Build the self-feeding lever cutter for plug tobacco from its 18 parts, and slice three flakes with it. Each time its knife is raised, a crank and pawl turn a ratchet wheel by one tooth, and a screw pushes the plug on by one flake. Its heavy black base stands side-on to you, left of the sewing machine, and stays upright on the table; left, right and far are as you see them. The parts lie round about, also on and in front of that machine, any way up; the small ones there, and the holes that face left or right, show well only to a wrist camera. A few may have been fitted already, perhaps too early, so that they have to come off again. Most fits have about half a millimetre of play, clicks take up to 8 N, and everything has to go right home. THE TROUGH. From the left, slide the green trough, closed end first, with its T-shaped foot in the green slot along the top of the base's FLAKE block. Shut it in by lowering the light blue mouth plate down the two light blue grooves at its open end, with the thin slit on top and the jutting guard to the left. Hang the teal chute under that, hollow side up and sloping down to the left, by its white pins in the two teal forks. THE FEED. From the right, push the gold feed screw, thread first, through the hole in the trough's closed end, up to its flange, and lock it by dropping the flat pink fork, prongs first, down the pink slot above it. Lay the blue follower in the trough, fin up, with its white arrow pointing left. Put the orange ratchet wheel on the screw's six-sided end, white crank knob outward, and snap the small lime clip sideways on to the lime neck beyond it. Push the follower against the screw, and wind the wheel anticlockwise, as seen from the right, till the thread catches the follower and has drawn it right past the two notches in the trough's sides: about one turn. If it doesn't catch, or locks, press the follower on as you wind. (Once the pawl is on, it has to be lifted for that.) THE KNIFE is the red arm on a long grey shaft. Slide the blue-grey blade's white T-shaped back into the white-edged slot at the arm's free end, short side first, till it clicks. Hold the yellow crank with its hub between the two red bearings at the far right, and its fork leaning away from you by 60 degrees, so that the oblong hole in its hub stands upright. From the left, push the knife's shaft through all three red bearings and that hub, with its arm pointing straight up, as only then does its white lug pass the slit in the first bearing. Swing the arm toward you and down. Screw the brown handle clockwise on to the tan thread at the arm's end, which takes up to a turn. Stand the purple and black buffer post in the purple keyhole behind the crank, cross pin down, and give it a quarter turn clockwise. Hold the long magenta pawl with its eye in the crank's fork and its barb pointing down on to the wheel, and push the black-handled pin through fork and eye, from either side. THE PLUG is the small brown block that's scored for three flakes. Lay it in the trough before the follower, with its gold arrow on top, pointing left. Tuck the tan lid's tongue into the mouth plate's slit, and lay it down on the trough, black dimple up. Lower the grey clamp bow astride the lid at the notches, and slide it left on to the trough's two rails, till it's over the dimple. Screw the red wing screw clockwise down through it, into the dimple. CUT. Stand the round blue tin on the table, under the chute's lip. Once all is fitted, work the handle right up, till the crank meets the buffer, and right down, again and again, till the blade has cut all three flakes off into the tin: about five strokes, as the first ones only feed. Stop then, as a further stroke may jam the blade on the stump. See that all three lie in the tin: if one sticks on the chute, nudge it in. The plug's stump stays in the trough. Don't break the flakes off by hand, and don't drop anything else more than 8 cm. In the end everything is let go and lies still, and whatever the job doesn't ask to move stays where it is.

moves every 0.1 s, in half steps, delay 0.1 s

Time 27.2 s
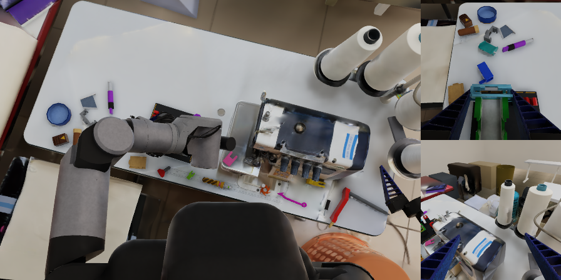C579 R601692281464527589592498538103e597645163 L447767308430567524530498595064e446677281

L500508500
L500508500
L500508500
L500508500
L500508500
L500508500
L500508500
L500508500
L502508500
L502508500
L500508500
L500508500
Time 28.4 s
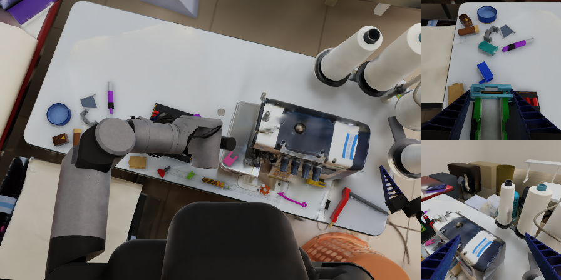C579 R601692281464527589592498538103e597645163 L447767308429567524530498595064e446677281

L502508500
L502504500
L500502502502500500490
hold
L500506502
L500508502
L500510502
